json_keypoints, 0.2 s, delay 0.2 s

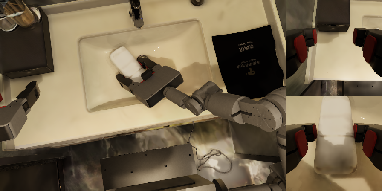R 559 4 344, 56 40 -73, 49 -87 -10, 106. L 463 400 650, 58 -1 -81, -1 -100 0, 106. Camera 214 7 1536, 18 -3 -98, -17 -99 0
{"right": {"points": [491.6, -43.6, 431.0, 528.0, 58.7, 349.9, 589.3, -50.6, 337.3]}, "left": {"points": [393.5, 400.2, 747.9, 462.4, 336.5, 650.1, 464.1, 462.5, 650.4]}}

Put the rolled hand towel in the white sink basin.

{"right": {"points": [477.6, -46.6, 484.4, 514.0, 55.7, 403.3, 575.3, -53.4, 390.8]}, "left": {"points": [393.7, 400.4, 748.0, 462.6, 336.7, 650.2, 464.3, 462.7, 650.5]}}
